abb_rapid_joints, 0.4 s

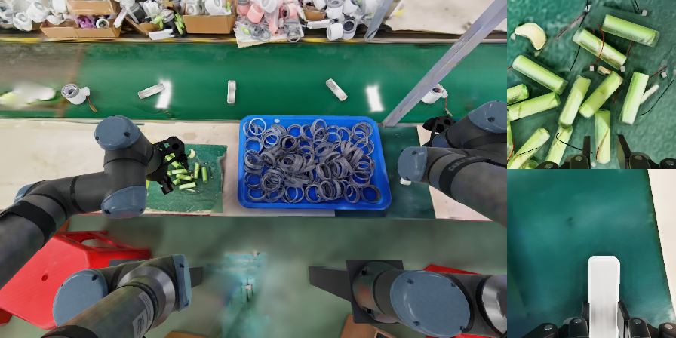R joints -93 -93 -138 -39 90 14, 361 -505 15, 0 0 -100, -30 -95 0, 27. L joints -80 -77 -147 -46 90 69, 309 272 38, 0 0 -100, -86 -51 0, 27. Camera 76 -1 755, 36 1 -93, 0 -100 -1
T_ROB_R: MoveAbsJ [-93.4,-93.2,-138.2,-38.6,90.0,13.8], vmax, fine, tool0;
T_ROB_R: g_MoveTo 27.4;
T_ROB_L: MoveAbsJ [-79.7,-77.4,-146.6,-46.1,90.3,69.5], vmax, fine, tool0;
T_ROB_L: g_MoveTo 27.3;

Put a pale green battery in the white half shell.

T_ROB_R: g_MoveTo 0.2;
T_ROB_L: MoveAbsJ [-80.2,-81.0,-147.9,-41.2,90.3,68.6], vmax, fine, tool0;
T_ROB_L: g_MoveTo 0.0;
